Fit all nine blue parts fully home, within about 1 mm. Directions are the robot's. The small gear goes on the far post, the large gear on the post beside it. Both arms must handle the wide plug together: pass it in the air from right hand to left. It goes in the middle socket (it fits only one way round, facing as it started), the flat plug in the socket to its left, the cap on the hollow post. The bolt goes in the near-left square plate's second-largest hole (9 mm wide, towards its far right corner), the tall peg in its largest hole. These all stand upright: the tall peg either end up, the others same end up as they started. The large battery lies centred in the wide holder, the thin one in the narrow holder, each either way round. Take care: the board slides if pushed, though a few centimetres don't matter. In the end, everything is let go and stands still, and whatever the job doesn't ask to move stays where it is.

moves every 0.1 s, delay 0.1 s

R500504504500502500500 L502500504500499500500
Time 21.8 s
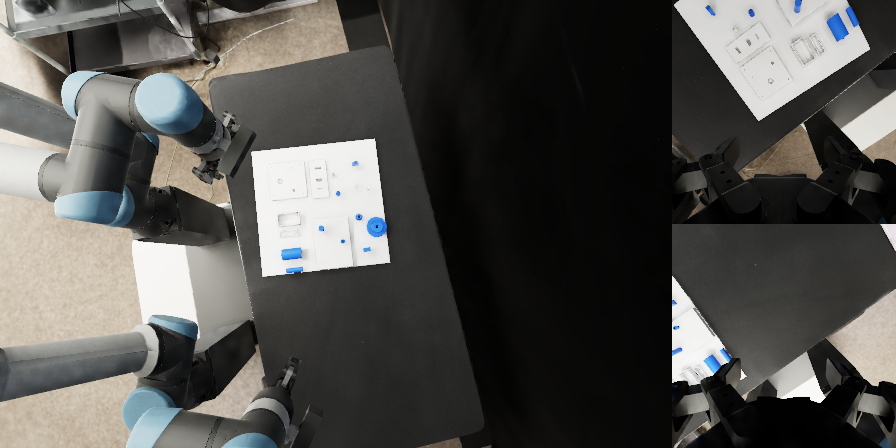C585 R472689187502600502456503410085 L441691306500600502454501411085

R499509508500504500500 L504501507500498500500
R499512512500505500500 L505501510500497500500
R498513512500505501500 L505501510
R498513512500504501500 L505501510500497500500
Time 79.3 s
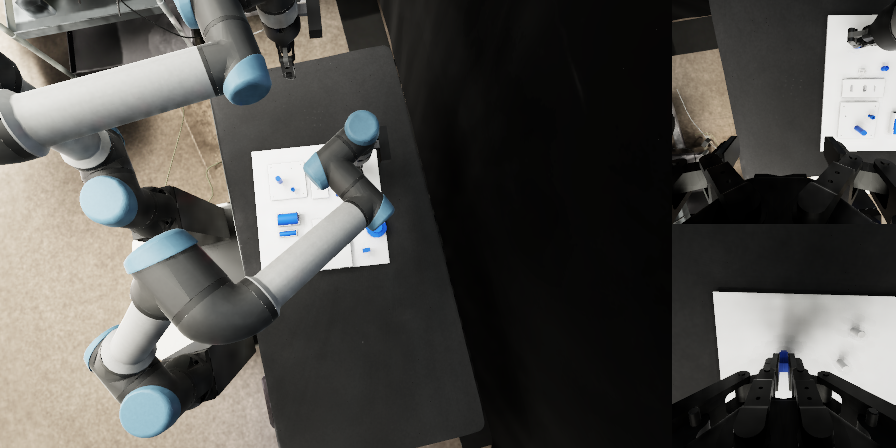C585 R513761322499600500512500401009 L473696366500600500509500400085

R501483501
R501489502
R501495501
R501495501
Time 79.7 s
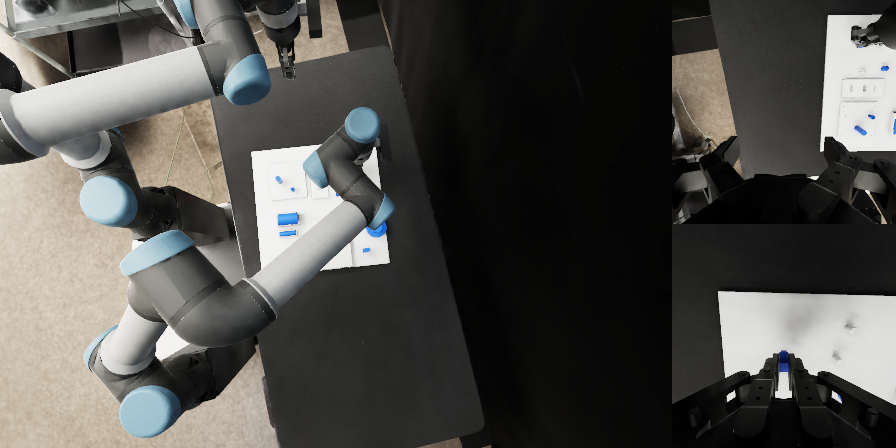C585 R513758322499600500512500401009 L473696366500600500509500400085

R501495501
R502495501
R501497501
R501498501
hold
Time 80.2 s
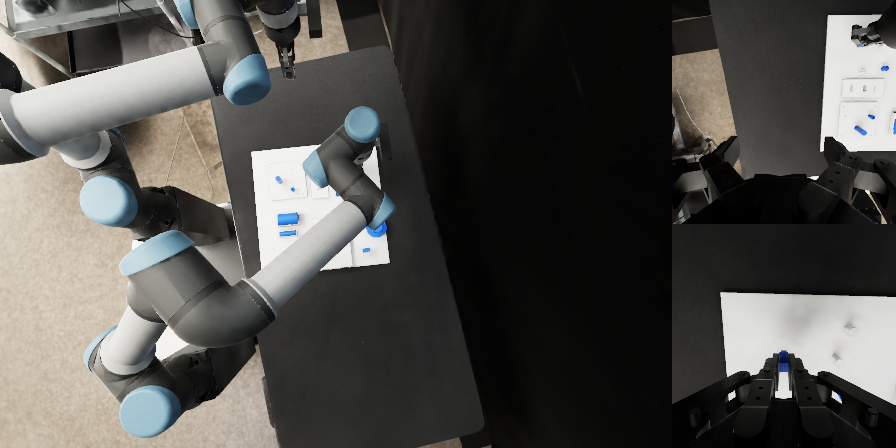C585 R514757322500600500512500401009 L473696366500600500509500400085

hold
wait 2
R492500500
R471502499
R446504497
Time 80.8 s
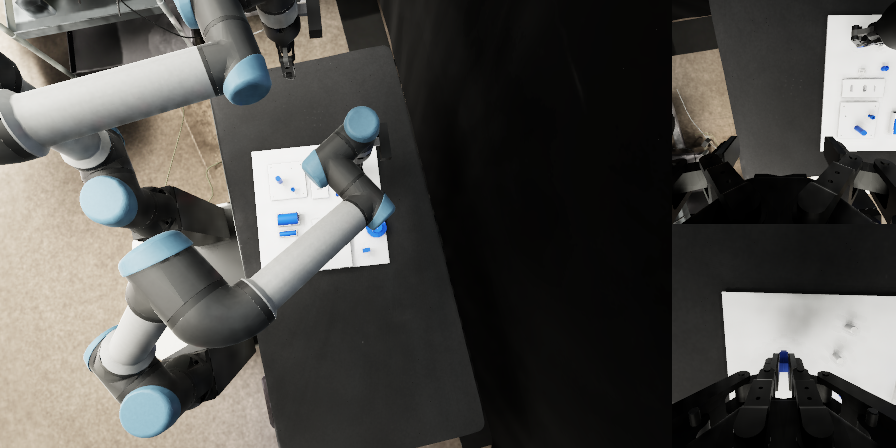C585 R511757322500600500512500401009 L473696366500600500509500400085

R429505494500501500491
R430504491500502500491
R449503492
R476502495
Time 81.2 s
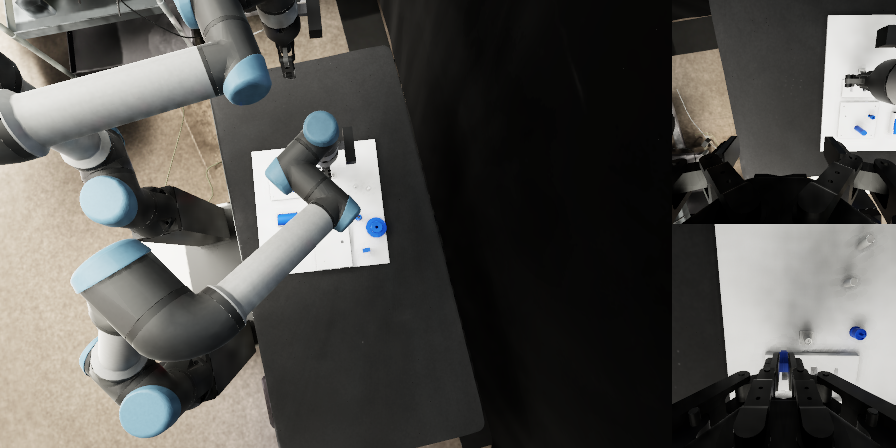C585 R487758320500600500510500401009 L473696366500600500509500400085

R493502499
R499502500
R499502500
R499502499
R499502499
hold
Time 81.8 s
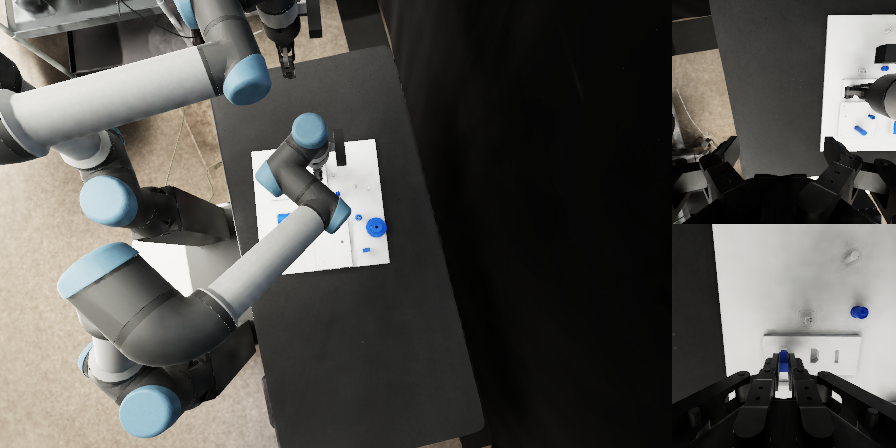C585 R485758319500600500510500401009 L473696366500600500509500400085

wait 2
R500502500
R500503500
R500503500
R499503500
R499504500
R499504499
R500504499
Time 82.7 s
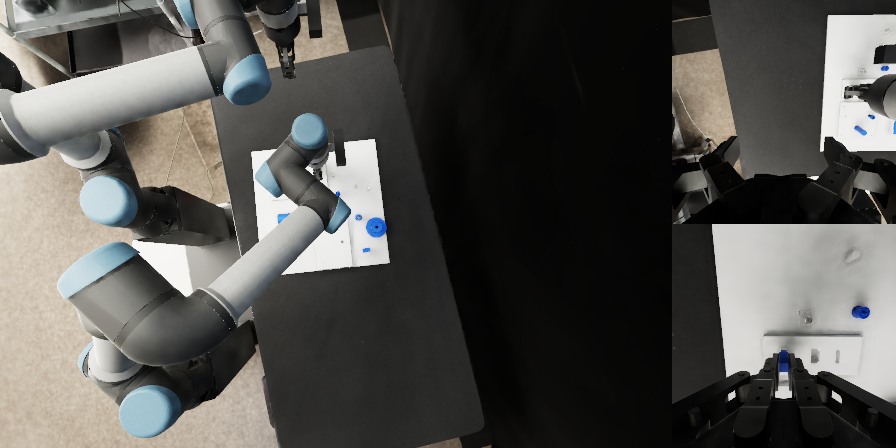C585 R485759320500600500510500401009 L473696366500600500509500400085

R500504499
R500503500
R500503500
R500503500
R500503500
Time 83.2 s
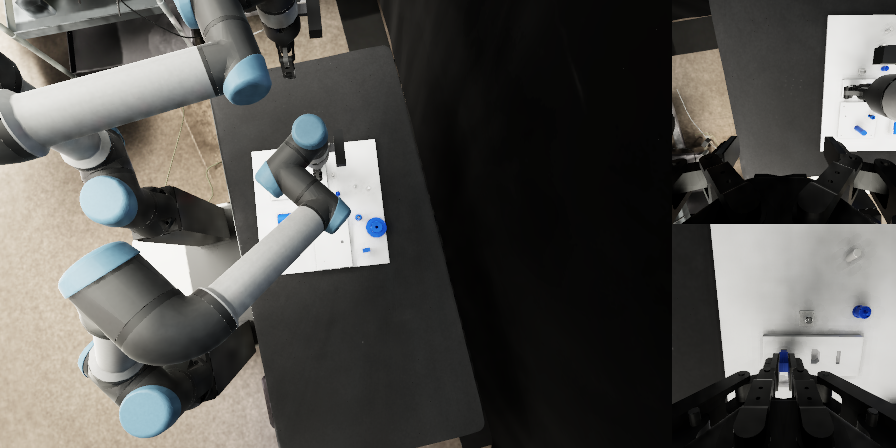C585 R485760320500600500510500401009 L473696366500600500509500400085

R500503500
hold
hold
R500501500
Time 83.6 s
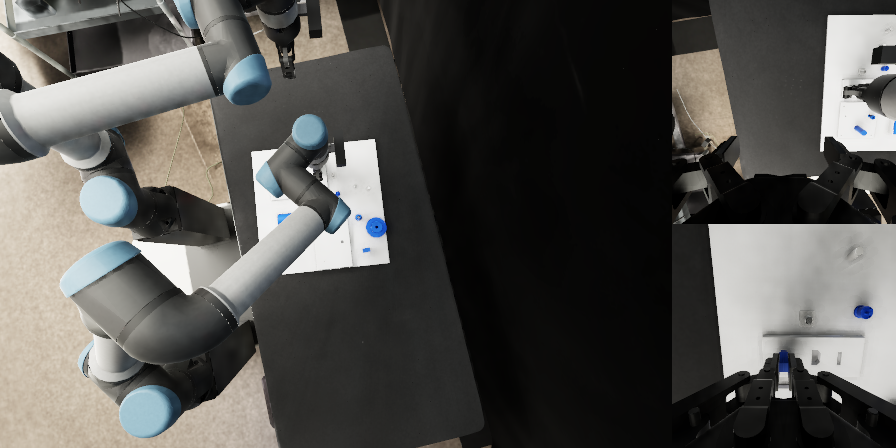C585 R485761320500600500510500401009 L473696366500600500509500400085

hold
R500502500
R500503500
R500503500
R500503499
R500503499
R500504499
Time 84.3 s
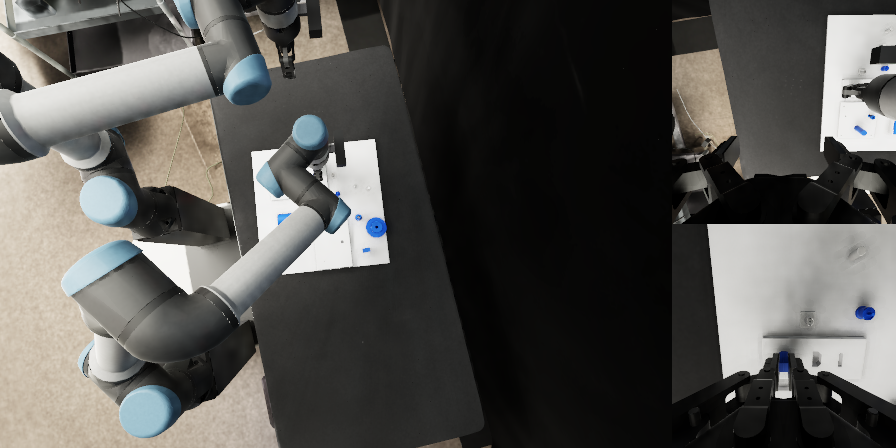C585 R485761320500600500510500401009 L473696366500600500509500400085

R500503500
R499502499
hold
hold
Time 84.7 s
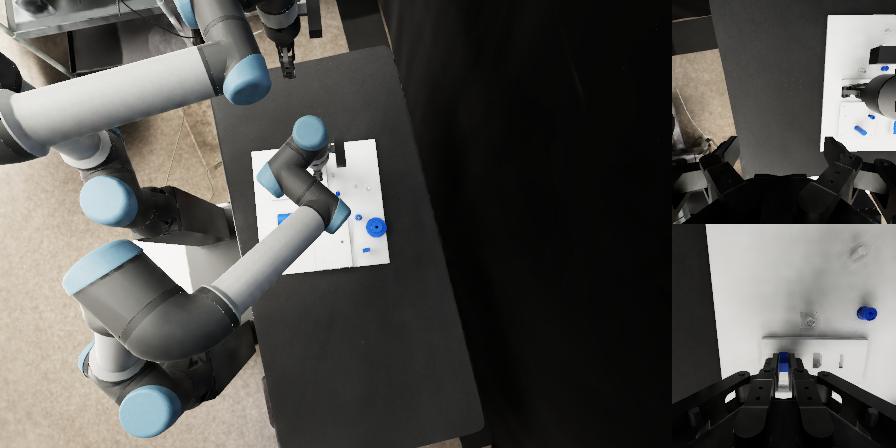C585 R485762319500600500510500401009 L473696366500600500509500400085

hold
hold
R500500500500500500514
R500499500500500500507
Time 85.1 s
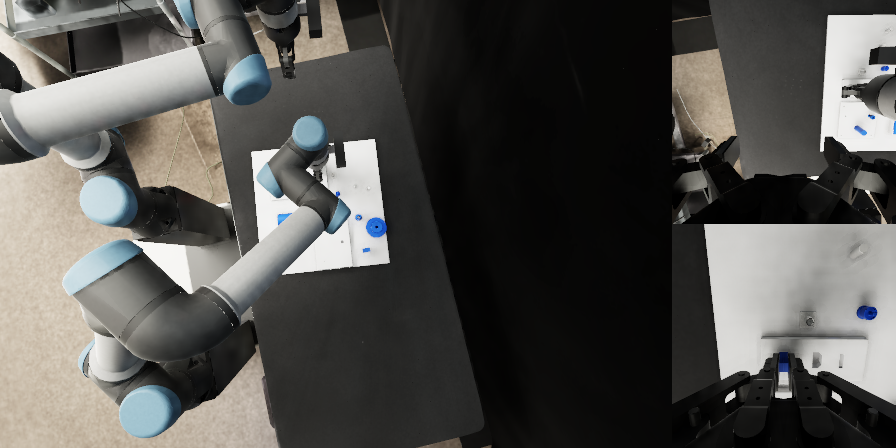C585 R485762319500600500510500401009 L473696366500600500509500400085

R500499500500500500507
hold
R500490500
R500481500
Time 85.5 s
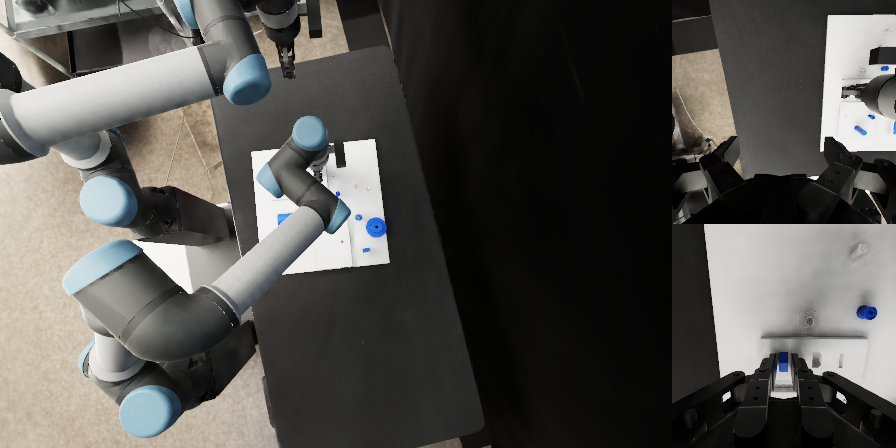C585 R485762319500600500510500401016 L473696366500600500509500400085

R501477501500500499509
R501480501501500499509
R501487501501500500509
R500493501
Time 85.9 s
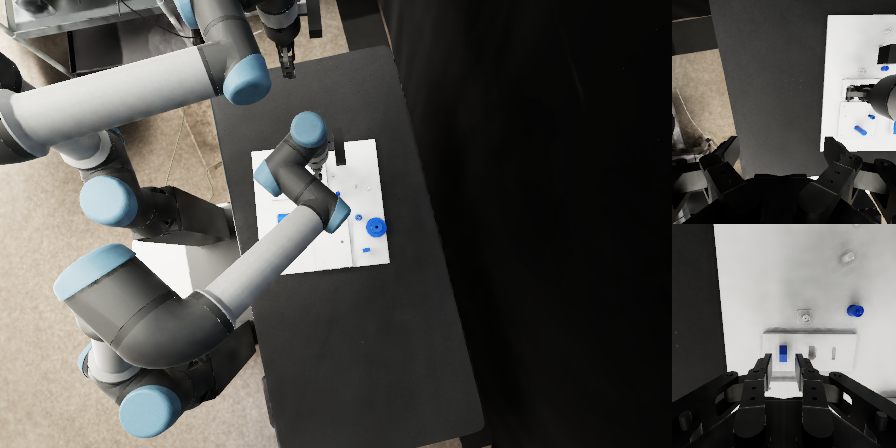C585 R485755319500600500510500401025 L473696366500600500509500400085

R501497501
R501498501
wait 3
R518503480
R547509442
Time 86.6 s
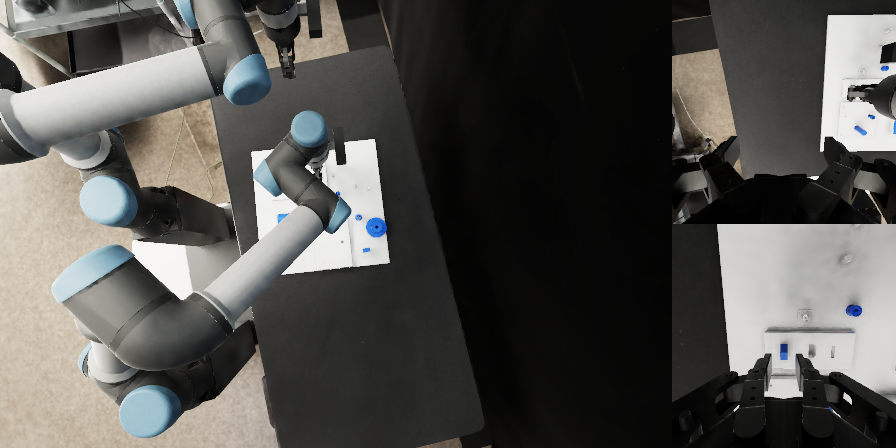C585 R486755318500600500511500401025 L473696366500600500509500400085

R557512426
R536507451
R510502485
hold
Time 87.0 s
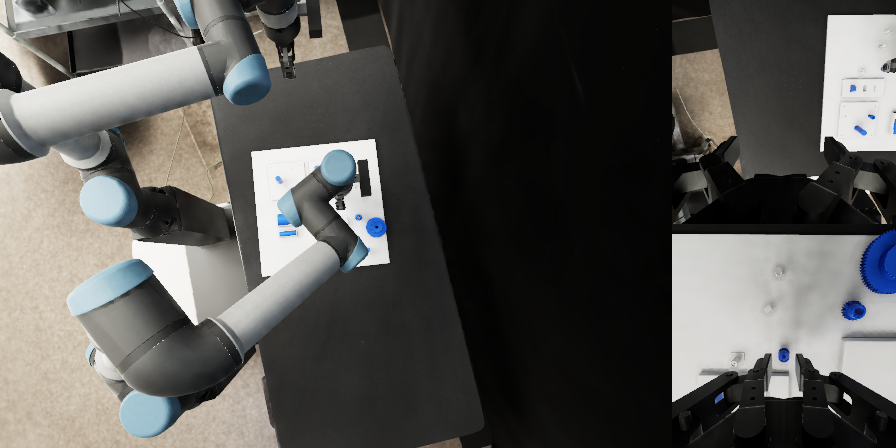C585 R501758300500600501510501401025 L473696366500600500509500400085

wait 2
R499506500
R500517500
R500521500
R499516499
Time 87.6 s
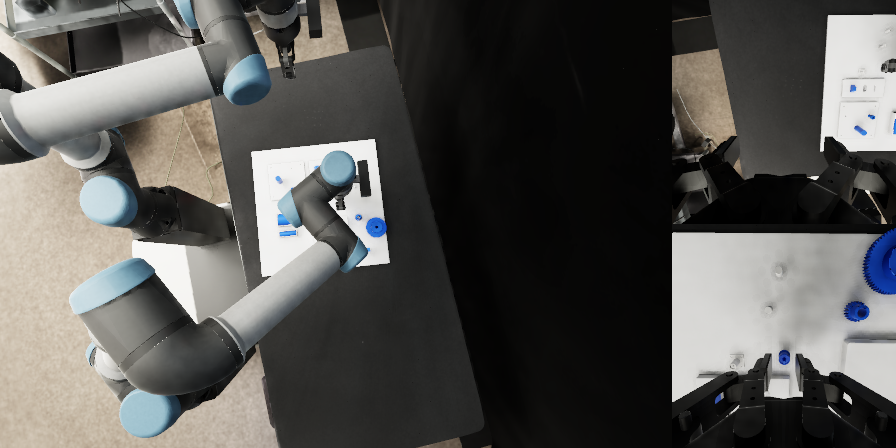C585 R501762300500600501510501401025 L473696366500600500509500400085

R498507499
R498504499
R499504499
R499504499
R499503500
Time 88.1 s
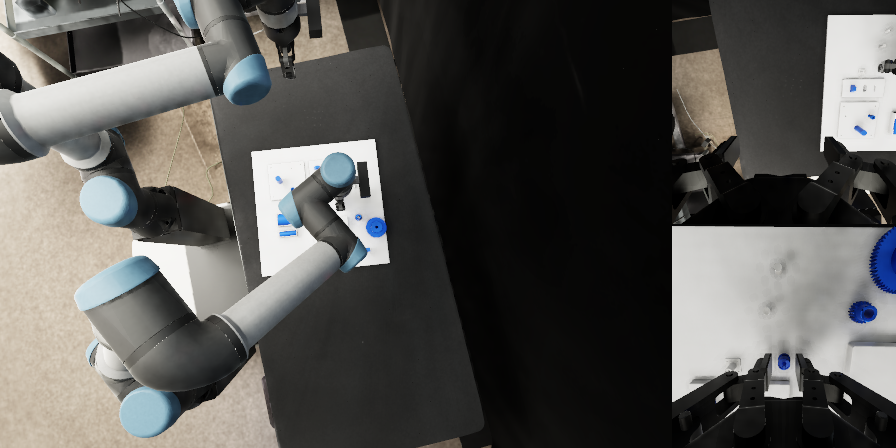C585 R501763300500600501510501401025 L473696366500600500509500400085

hold
hold
hold
hold
R500500500500500500475
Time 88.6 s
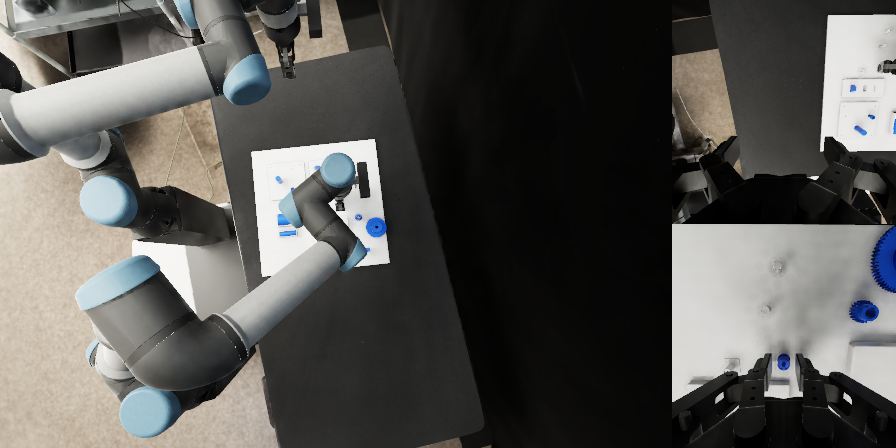C585 R501763300500600501510501401025 L473696366500600500509500400085

R500500500500500500475
R500500500500500500475
R500500500500500500489
R500500500500500500488
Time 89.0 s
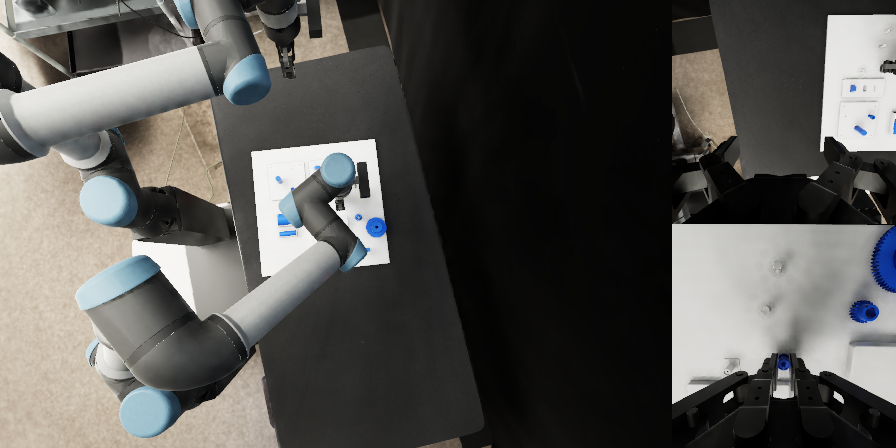C585 R501763300500600500510501401012 L473696366500600500509500400085

R500500500500500500488
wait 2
R500496500
R500492500
R500486500
R501481501
R501484501
R502490501
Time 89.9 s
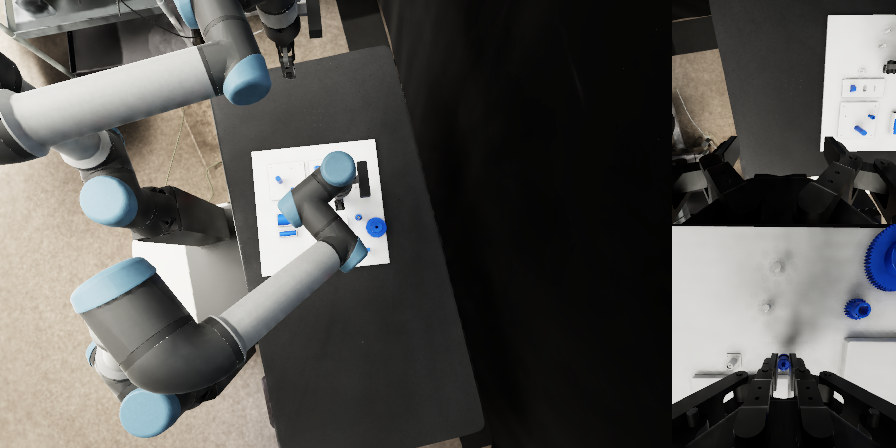C585 R500759299499600500510500401012 L473696366500600500509500400085

R501495501
R501495501
R501495501
R501495501
R501497501
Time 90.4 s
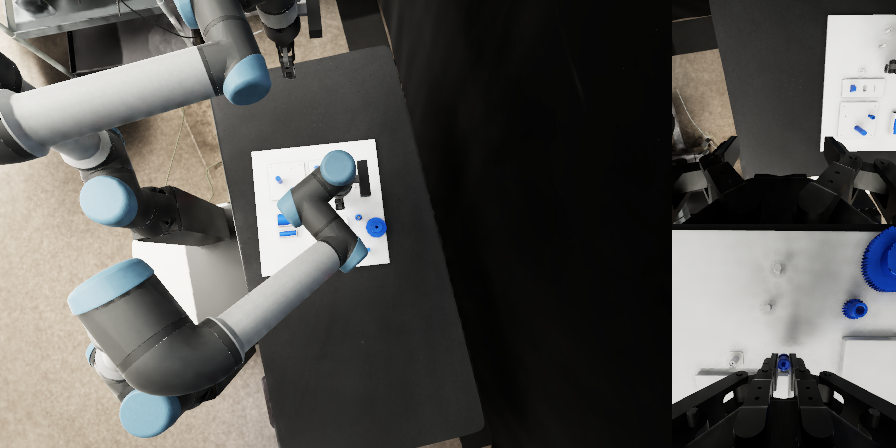C585 R500759300500600500510500401012 L473696366500600500509500400085

R501498500
hold
hold
hold
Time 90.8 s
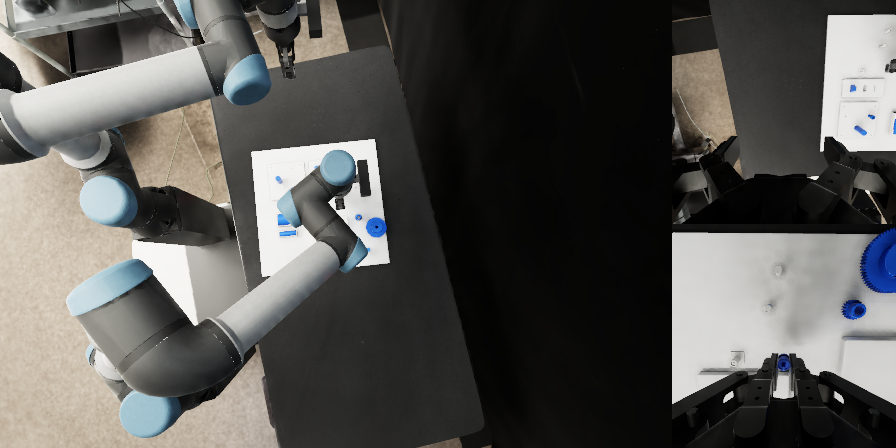C585 R501758300500600501510501401012 L473696366500600500509500400085

hold
R497499515
R490499543
R486500554
R489502535
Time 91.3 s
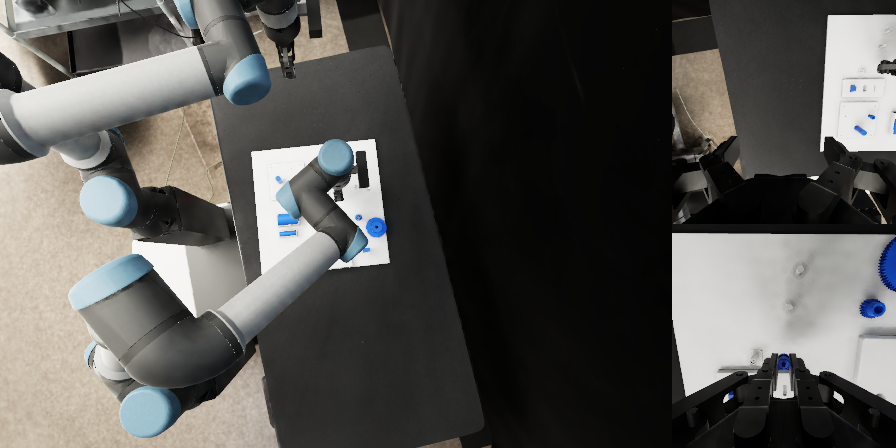C585 R498757312500600501510501401012 L473696366500600500509500400085

R496504510
R499504500
R499504500
R499503499
R499503499
R499503499
R499503500
R499502500
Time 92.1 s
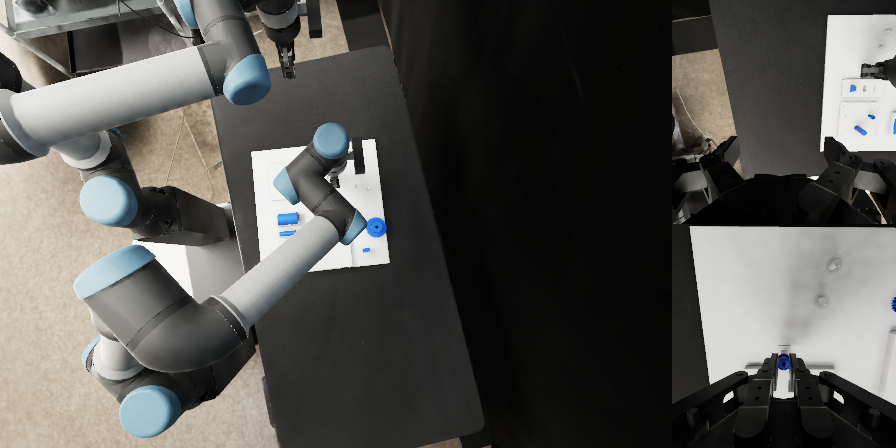C585 R497758314500600501510501401012 L473696366500600500509500400085

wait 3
R500501500
R500502500
R500502500
R500502500
R500502500
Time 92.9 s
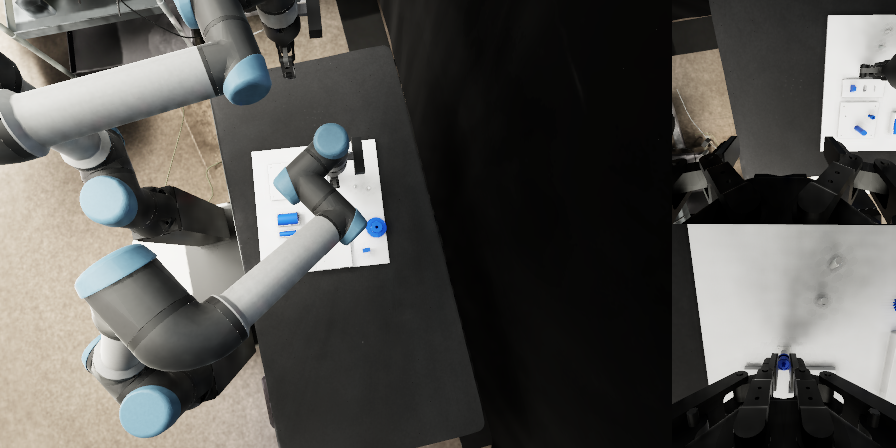C585 R497758314500600501510501401012 L473696366500600500509500400085

R500503500
R500503500
R500502500
R500502500
hold
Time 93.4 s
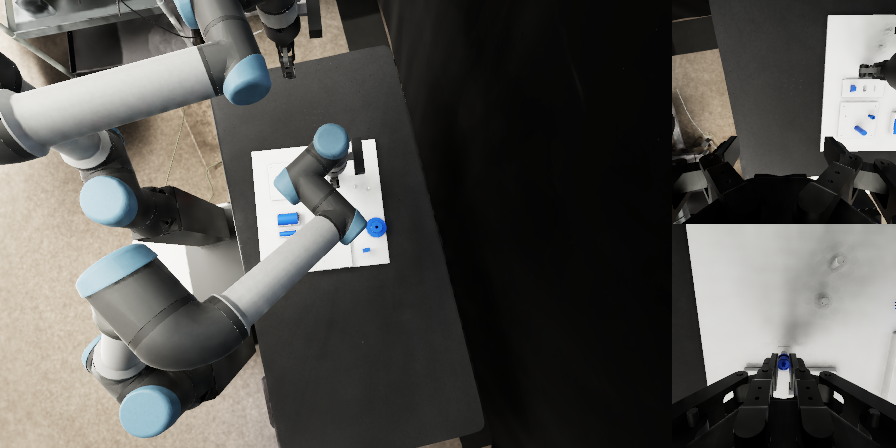C585 R497759314500600501510501401012 L473696366500600500509500400085

hold
R500501500
R500502500
hold
hold
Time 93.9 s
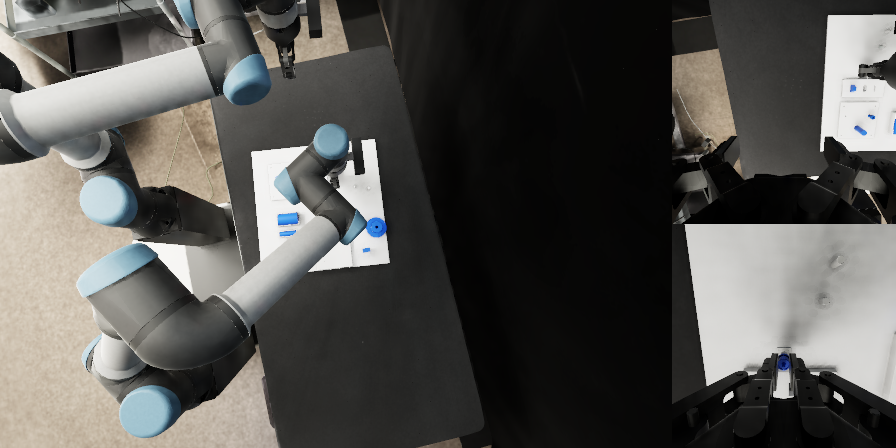C585 R497760314500600501510501401012 L473696366500600500509500400085

R500501500
hold
R500502500
R500502500
R500503500
R500502500
hold
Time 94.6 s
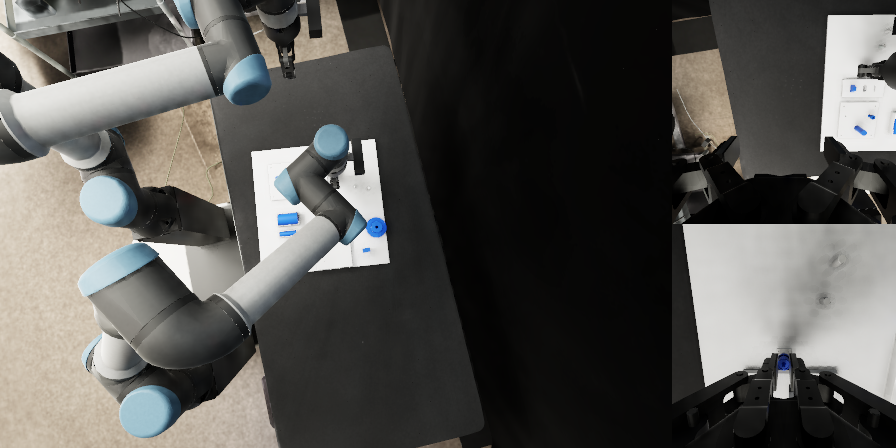C585 R497760314500600501510501401012 L473696366500600500509500400085

hold
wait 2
R500500500500500500514
R500500500500500500508
R500500500500500500508
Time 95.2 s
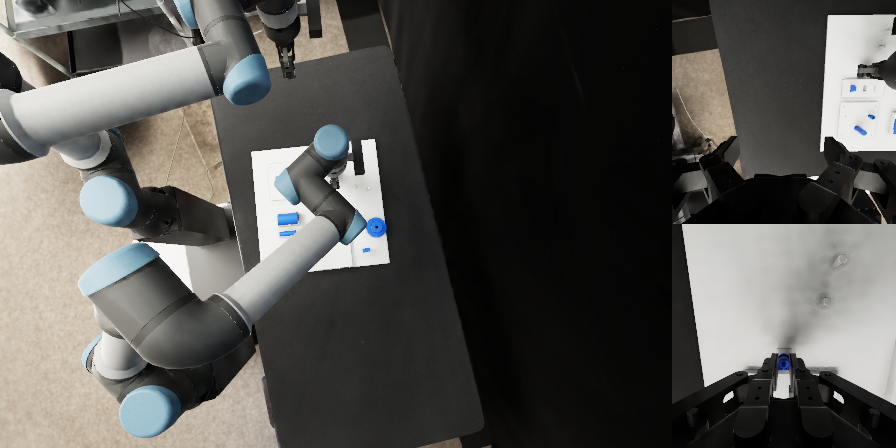C585 R497761314500600501510501401020 L473696366500600500509500400085

hold
R500490500
R500481500
R500477500500500500508
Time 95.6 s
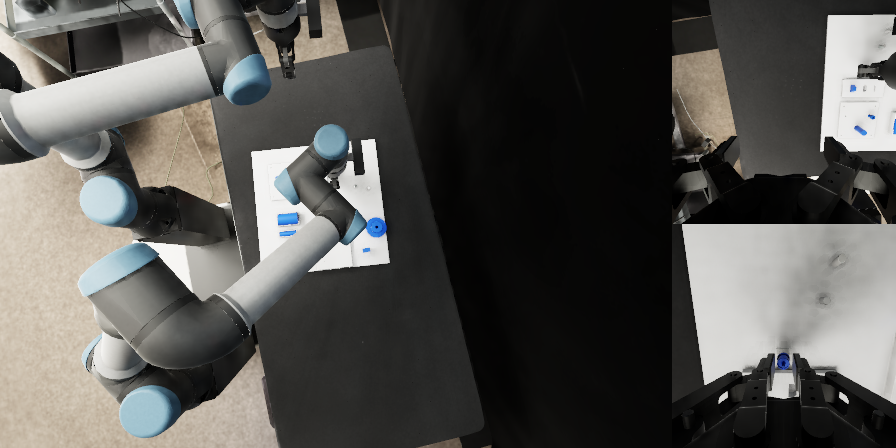C585 R497758314500600500510500401020 L473696366500600500509500400085

R501479500500500500508
R501485501501500499508
R501490501
R501494501
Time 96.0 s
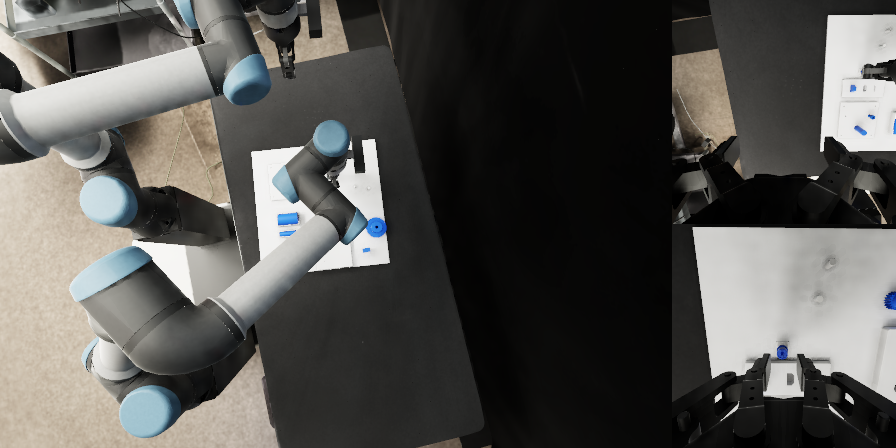C585 R497754314500600500510500401028 L473696366500600500509500400085

R502494501
R502494501
R502494501
R501497500
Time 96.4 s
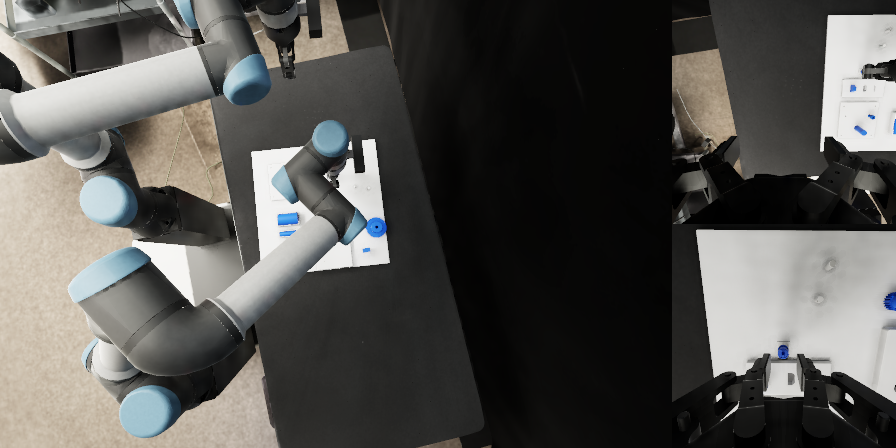C585 R497754314500600501510501401028 L473696366500600500509500400085

R501498500
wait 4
R515503481
R544510437
R564517396499500501500
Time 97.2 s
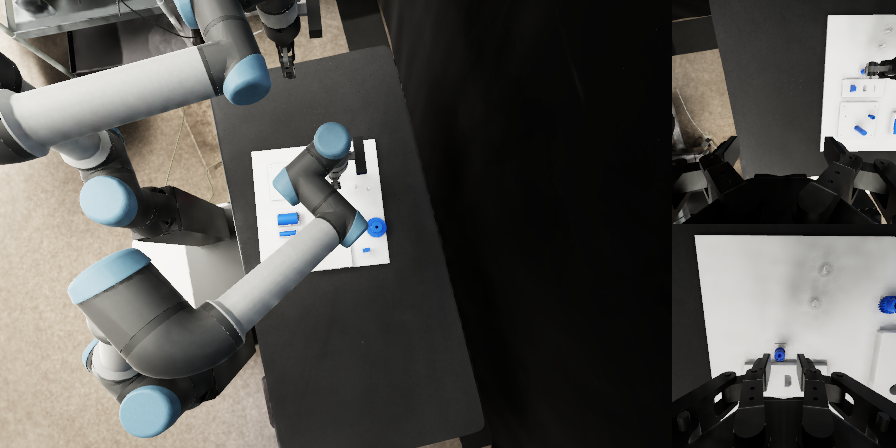C585 R503754306500600501511501401028 L473696366500600500509500400085

R555516401
R527509445
R506503485
hold
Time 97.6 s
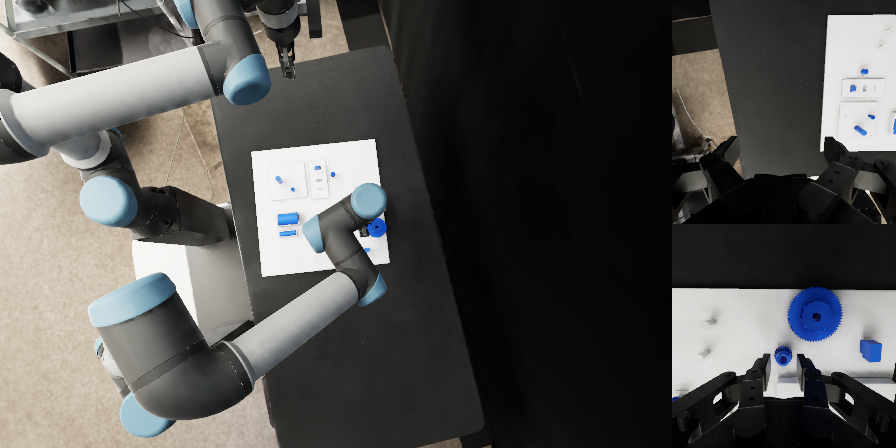C585 R517758281500600500510500401028 L473696366500600500509500400085

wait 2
R499504500
R499510501
R499513501
R499511500
R499506499
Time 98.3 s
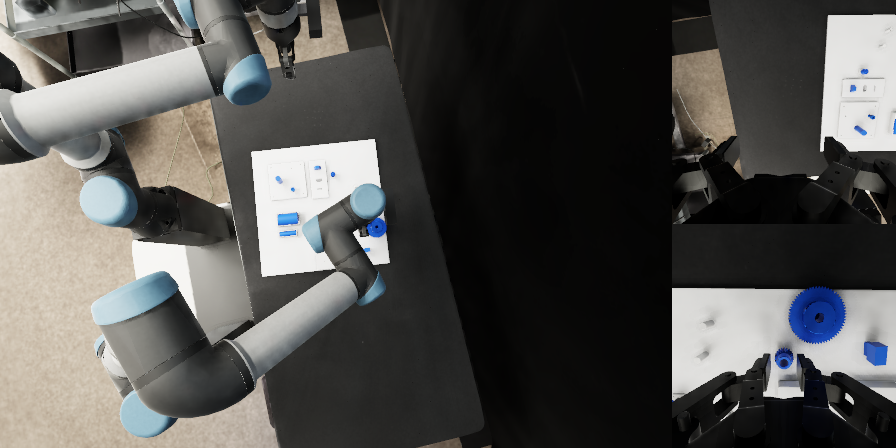C585 R516761282500600500510500401028 L473696366500600500509500400085

R499504499
R499504500
R499503500
hold
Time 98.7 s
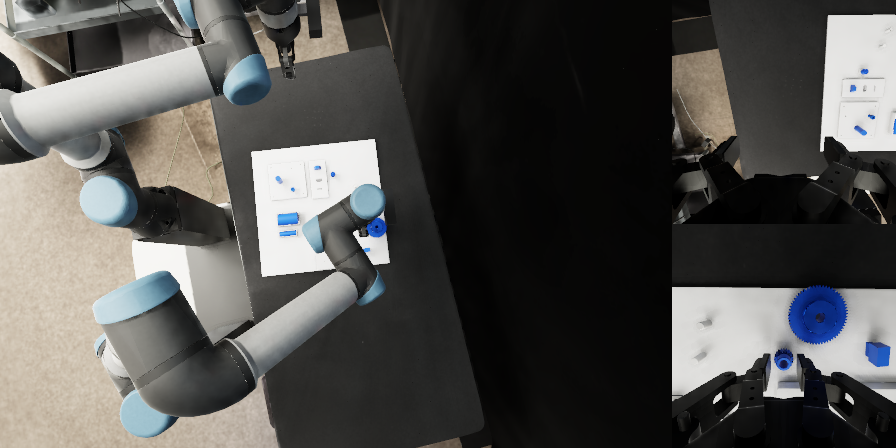C585 R516761282500600500510500401028 L473696366500600500509500400085

hold
hold
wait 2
R500500500500500500472
R500500500500500500472
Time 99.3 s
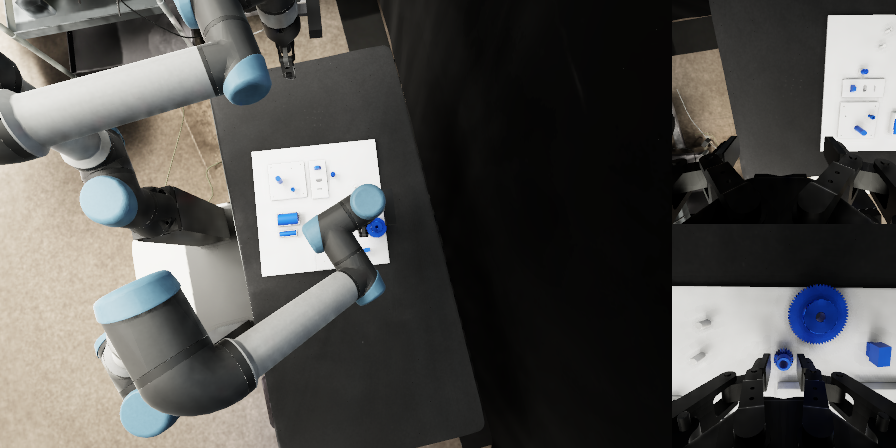C585 R516762282499600500510500401027 L473696366500600500509500400085

R500500500500500500473
R500500500500500500487
R500500500500500500486
R500500500500500500486
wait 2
R500496500
R500492500
R500486500
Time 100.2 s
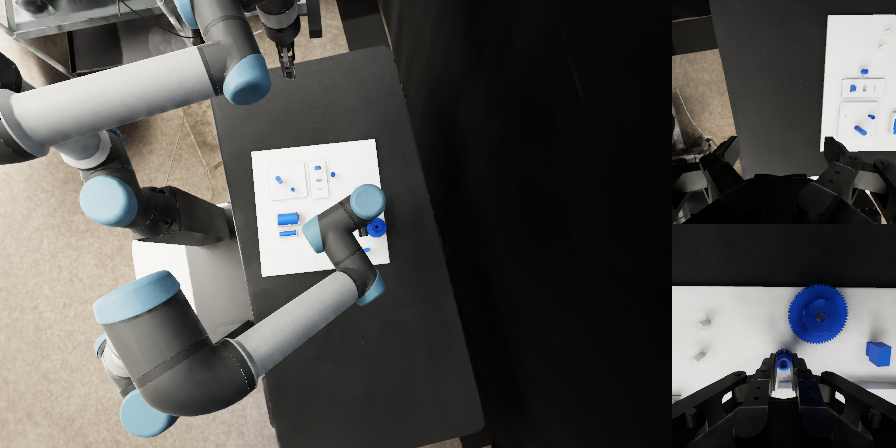C585 R516761281499600500510500401014 L473696366500600500509500400085

R501481501
R501484501
R501490501
R501495501
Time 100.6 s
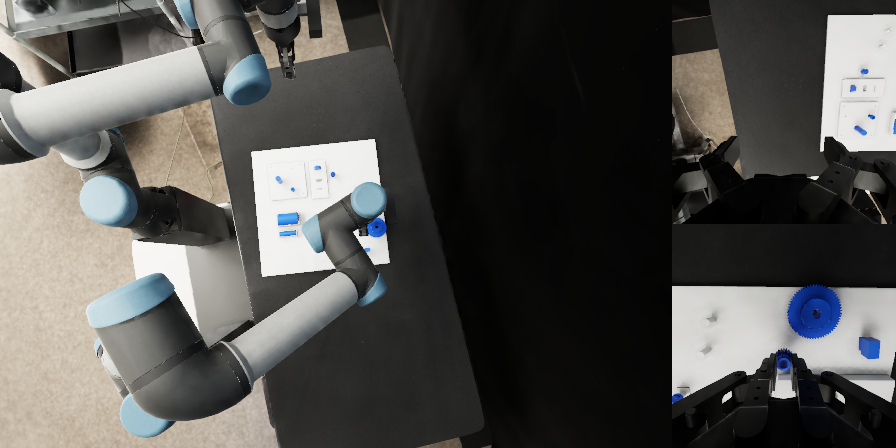C585 R516757281499600500510500401014 L473696366500600500509500400085

R501495501
R501495501
R501497500
R500498500
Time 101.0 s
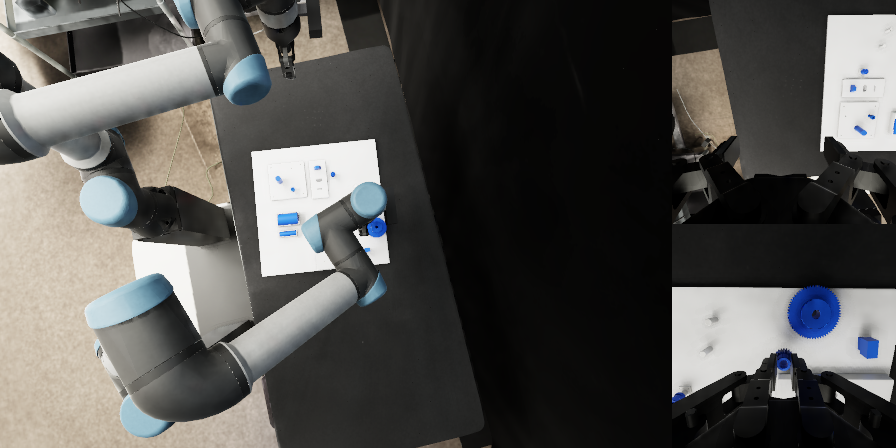C585 R516756282499600500510500401014 L473696366500600500509500400085

hold
hold
hold
hold
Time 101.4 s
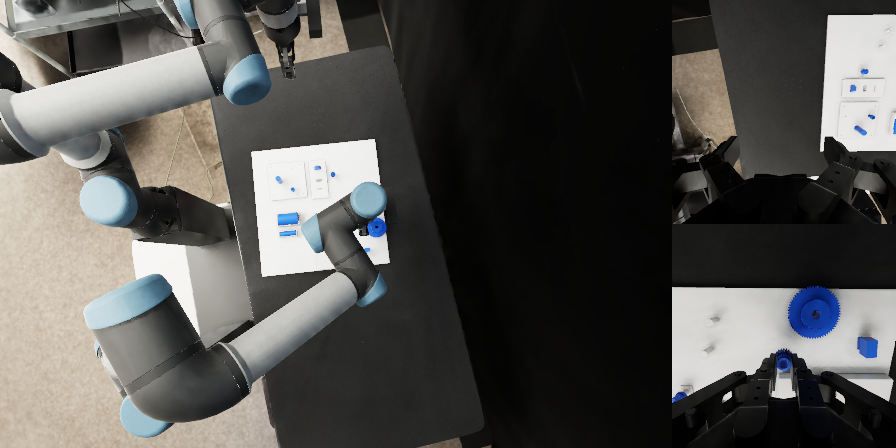C585 R516756282499600500510500401014 L473696366500600500509500400085

R503500506
R510499523
R518499543
R520500555
R516502553
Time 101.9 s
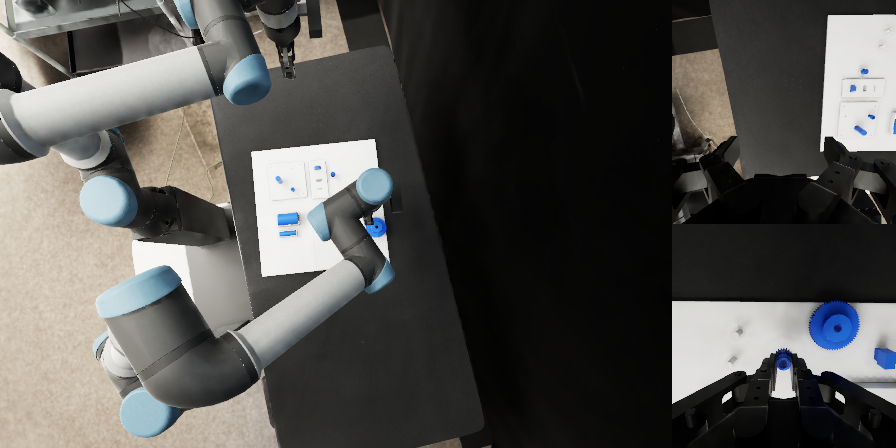C585 R522755294500600500510500401014 L473696366500600500509500400085

R509503538
R503504518
R500504504
R499504500
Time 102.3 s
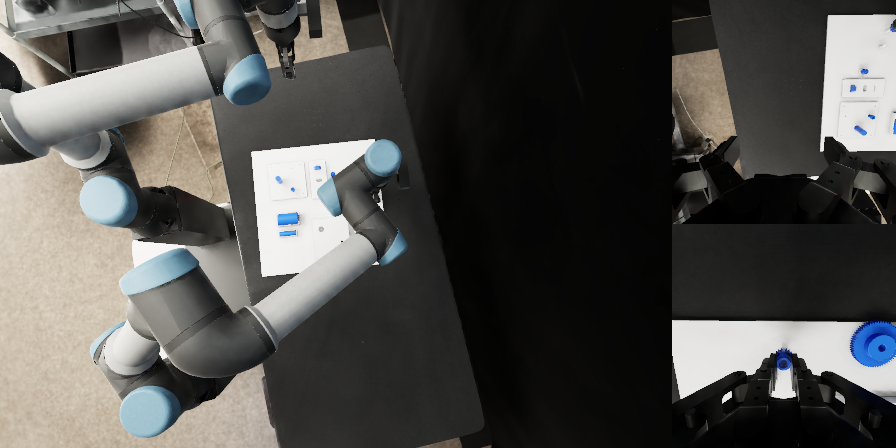C585 R524754304500600500510500401014 L473696366500600500509500400085

R499504500
R500503500
hold
hold
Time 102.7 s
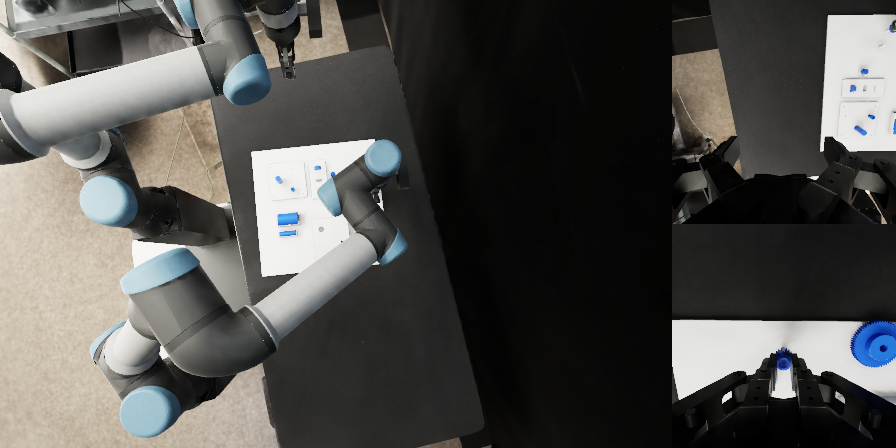C585 R524755304500600500510500401014 L473696366500600500509500400085

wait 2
R500501500
R500502500
R500502500
R500503500
R500503500
R499503500
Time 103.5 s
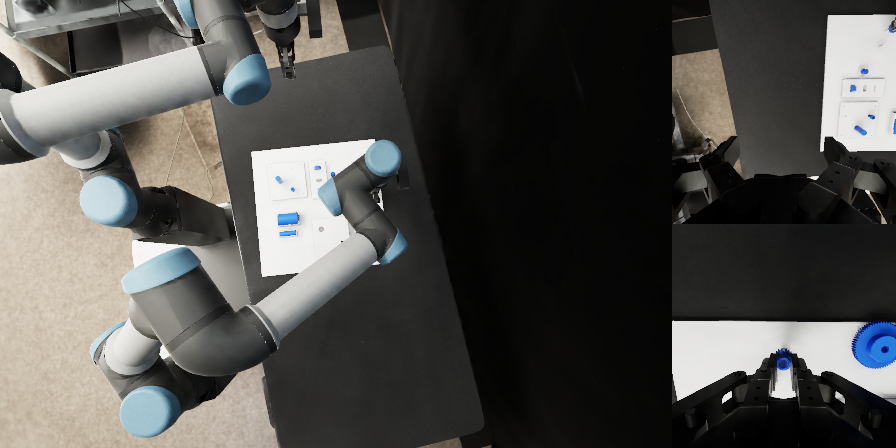C585 R524756304500600500510500401014 L473696366500600500509500400085

R499502500
R499502500
hold
R500502500
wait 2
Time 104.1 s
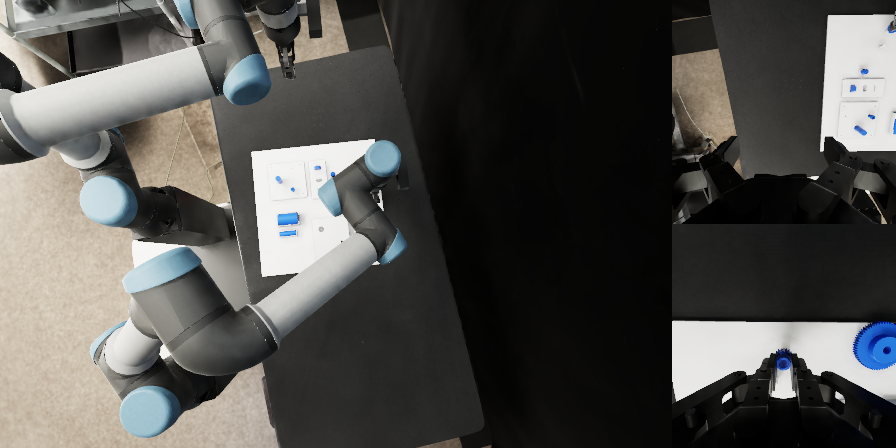C585 R524757304499600500510500401014 L473696366500600500509500400085

R499501500
R499501500
R500502500
hold
R500502500
R500502500
hold
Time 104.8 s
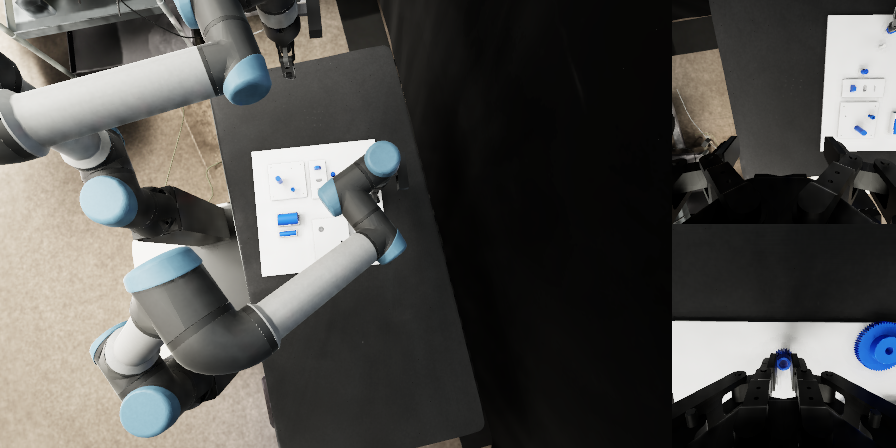C585 R524758304499600500510500401014 L473696366500600500509500400085

R500502500
R500503499
R500503499
R500503500
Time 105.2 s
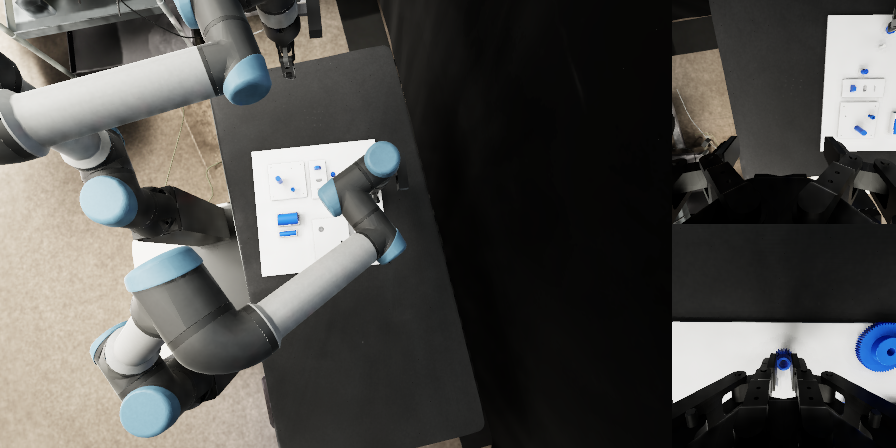C585 R524758304500600500510500401014 L473696366500600500509500400085

R500502500
R500502500
R500502500
R500502500
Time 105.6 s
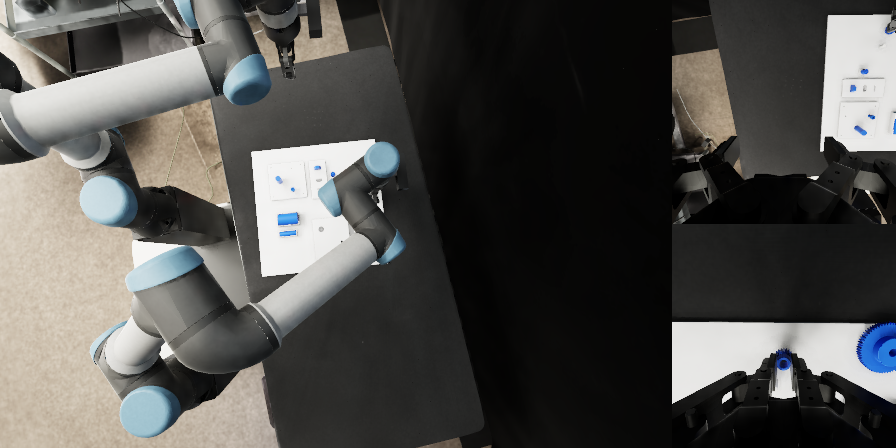C585 R524759304499600500510500401014 L473696366500600500509500400085

R500502499
R500502499
R500503500
R500502500
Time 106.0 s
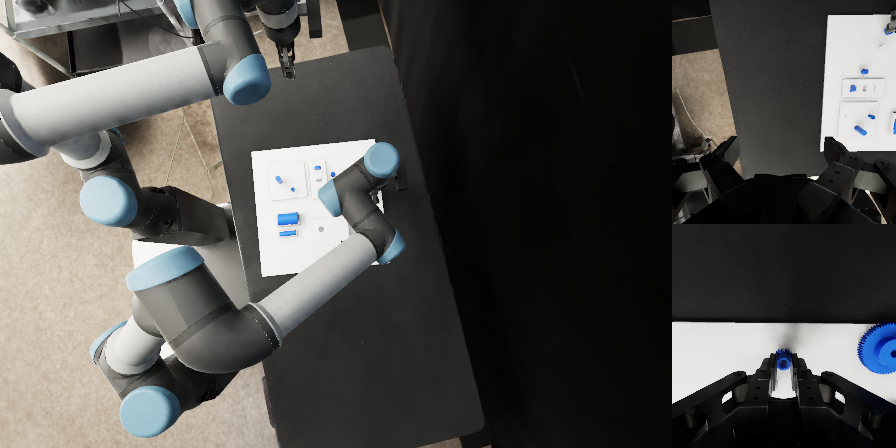C585 R524760304499600500510500401014 L473696366500600500509500400085

R500502500
R500502500
hold
R500502499
